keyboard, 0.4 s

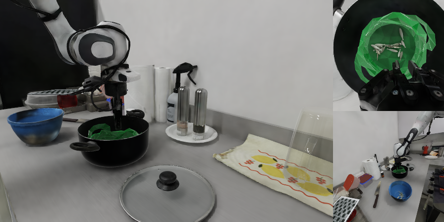R -172 268 705, -1 100 2, -30 -2 95, 27. Camera 368, 1 29 96, 100 -2 0

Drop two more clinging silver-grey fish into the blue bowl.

> d1
